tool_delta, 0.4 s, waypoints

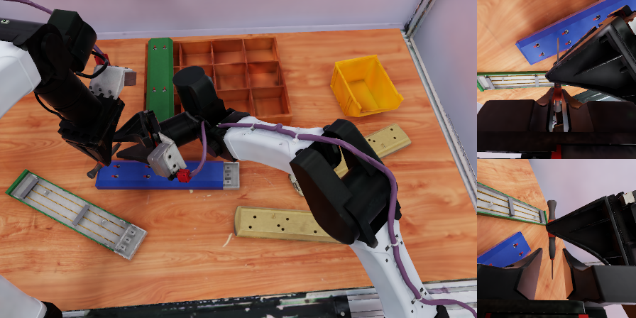R -216 566 319, -90 11 -43, -28 -89 35, 35. L -234 552 294, 18 98 4, 93 -16 -34, 13. Camera 697, 2 89 46, 100 -2 0

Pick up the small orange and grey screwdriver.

R500500500500500500465 L500500500500500500487
